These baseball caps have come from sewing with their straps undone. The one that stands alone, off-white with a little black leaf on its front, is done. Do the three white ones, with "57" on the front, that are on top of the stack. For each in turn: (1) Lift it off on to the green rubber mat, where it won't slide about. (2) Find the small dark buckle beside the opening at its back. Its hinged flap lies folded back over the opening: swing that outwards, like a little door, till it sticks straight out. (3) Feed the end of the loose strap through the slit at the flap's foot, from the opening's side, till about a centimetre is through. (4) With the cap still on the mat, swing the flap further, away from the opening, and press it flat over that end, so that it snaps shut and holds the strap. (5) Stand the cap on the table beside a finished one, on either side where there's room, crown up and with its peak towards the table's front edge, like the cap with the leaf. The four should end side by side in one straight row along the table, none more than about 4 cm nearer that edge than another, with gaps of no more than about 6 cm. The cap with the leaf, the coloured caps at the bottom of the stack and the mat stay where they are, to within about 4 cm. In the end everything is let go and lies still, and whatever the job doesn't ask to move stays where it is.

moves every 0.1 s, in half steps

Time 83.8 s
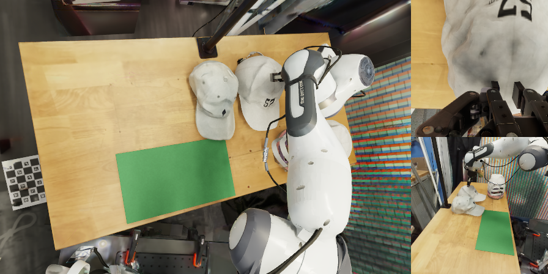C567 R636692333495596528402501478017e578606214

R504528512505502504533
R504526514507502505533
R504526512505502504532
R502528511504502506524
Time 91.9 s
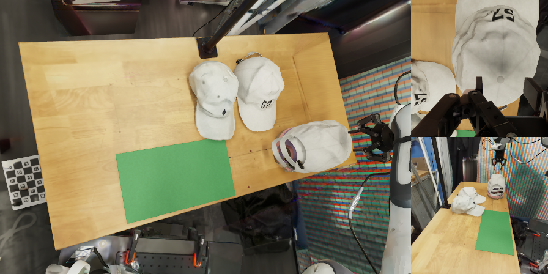C567 R683657274503600501526500404050e595587190

hold
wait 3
R501526503500502500500
R501554504500504500500
R501572504
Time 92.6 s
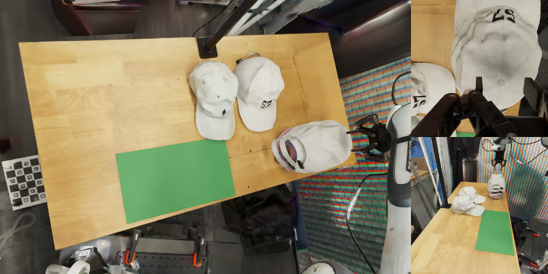C567 R684660274503600502526501404050e595587190

R499580504
R499570504
R498556506
R498534506e513510500
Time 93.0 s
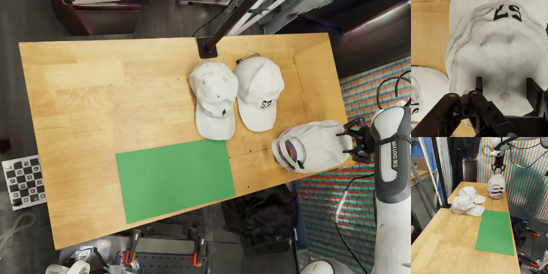C567 R683669274503600501526500403050e595588191

R499518508e511508499
R502508507500504500460
R505504504500506500460
R506504502500506500460
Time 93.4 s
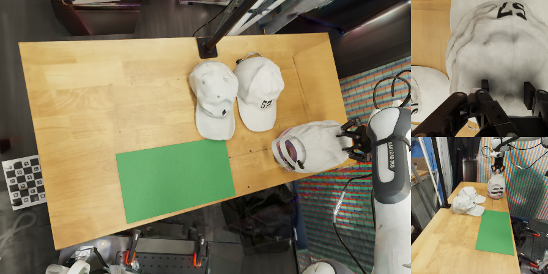C567 R683671275503600501527500404033e596588190

R505504504500506500462
R503504503500504500471
R502502505500504500480
R502502505500502500483
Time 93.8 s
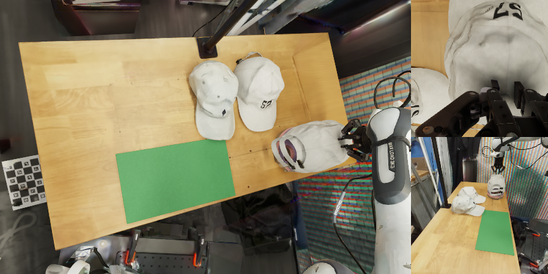C567 R683671274503600501525500403017e596588190

R502502505500500500483
R503502503500500500483
R503502503
R503502503
R503500503
R503500503
R503464503
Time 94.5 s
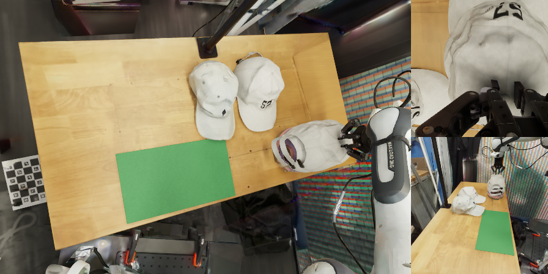C567 R683671275504600501524500403017e596589190

R502428501
R500394500
R498374495
R496366492
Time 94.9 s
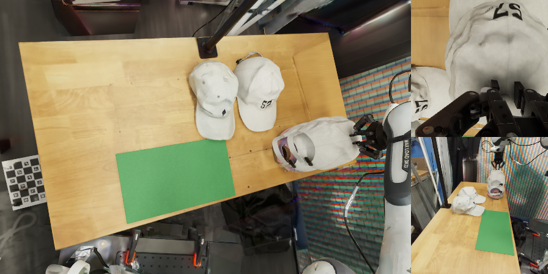C567 R684658276504600502524501403017e596589190

R495366490
R493404491
R494442494
R496478494
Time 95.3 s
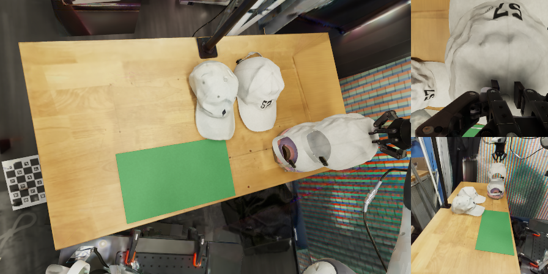C567 R684644276504600502524501403017e597589190

R495496496
R496500494
R494498494
R495492496
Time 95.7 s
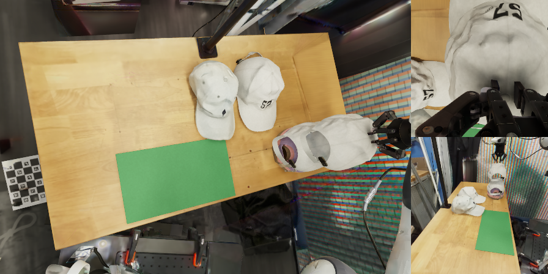C567 R684645275504600501524500403017e597590191

R495492496e506500494
R497492497
R499496497
hold
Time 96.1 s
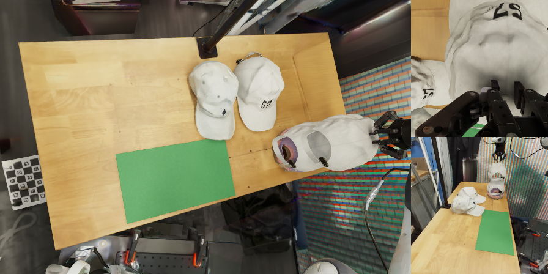C567 R684644275503600501524500403017e598590190

hold
R496500501
R496500501
hold
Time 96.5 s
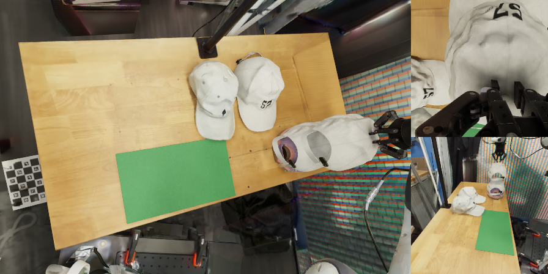C567 R684644275503600501524500403017e598589190

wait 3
R471488492
R443478489
R429472484
R412472480
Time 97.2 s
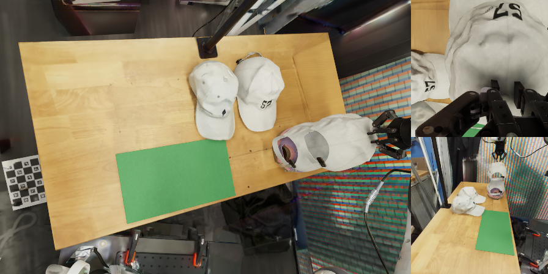C567 R678641275502600501524500403017e595585188

R403480475
R395490472
R393500467
R392506465
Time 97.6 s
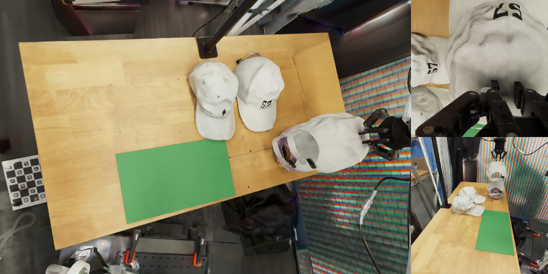C567 R666638274502600501525500403017e587576182

R392510463
R418510467
R419510466
R418512467
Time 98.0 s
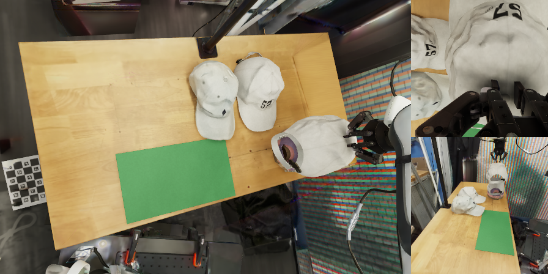C567 R651639271502600500525499403017e577568175

R410512467
R427510473
R425512472
R423516473
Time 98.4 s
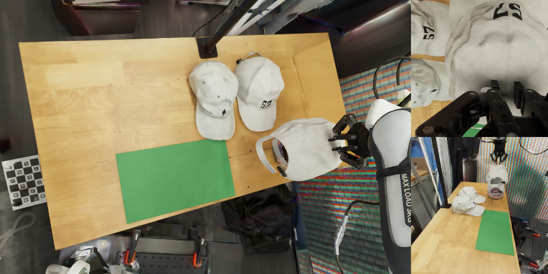C567 R639640268502600499525499403017e571564169

R414520472
R432518476
R430522476505506498490
R430526476505508498490
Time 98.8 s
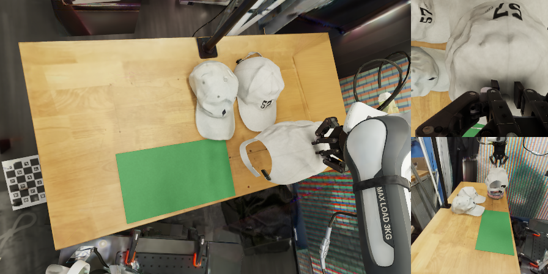C567 R627643266502600499524498403017e565561164

R422532475505512498490
R437526480505510498490
R433530479505510498490
R431534478507510498490
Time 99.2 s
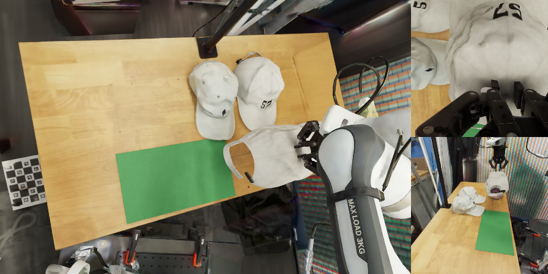C567 R617647263503600498520497402017e560560160

R423542478507510498490
R437534480507510498490
R433534481506510500490
R430536482508510501490
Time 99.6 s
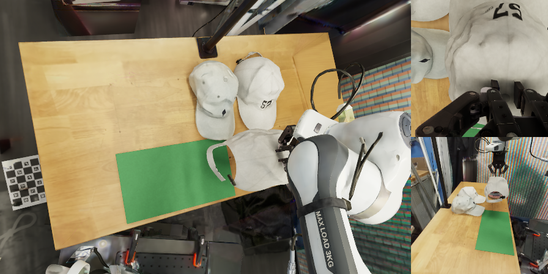C567 R607653261504600497516496401017e556559156

R422540481508512501490
R436532484508510501490
R431532485508510501490
R427534483508512503490
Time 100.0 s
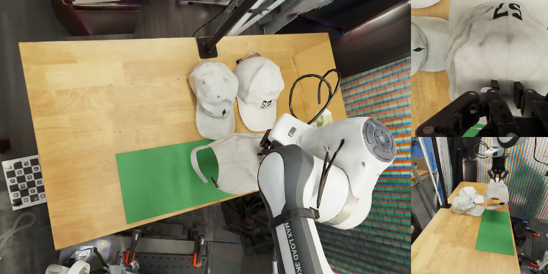C567 R597659259505600497513496401017e553558153

R419538483509514503490
R433532485509512503490
R433532485508510503490
R429532484508512503490
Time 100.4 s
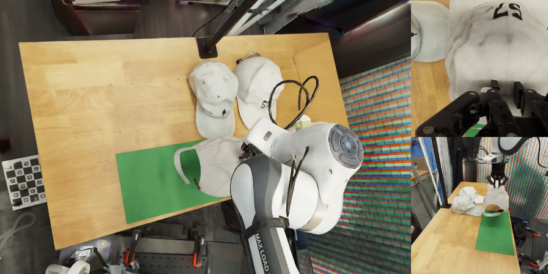C567 R587664257504600497509496400017e551558151

R420538485508512503490
R434530488509510503490
R432530487510512501490
R431532487510512501490
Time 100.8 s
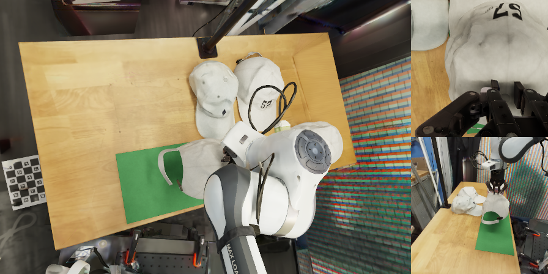C567 R577670255504600497505496400017e548558149

R420536485508514503490
R434528488508512503490
R438536489508512503490
R442546490508512503490
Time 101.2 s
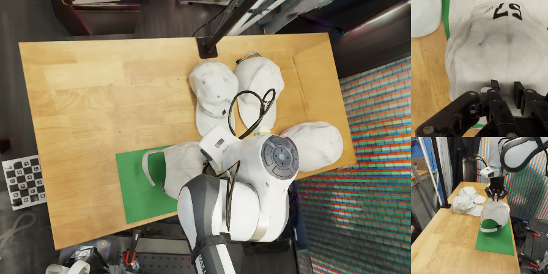C567 R565677252505600497500497400017e546558148

R452544492508510503490
R464556494507508505490
R477568500507506505490
R487574506507504505490
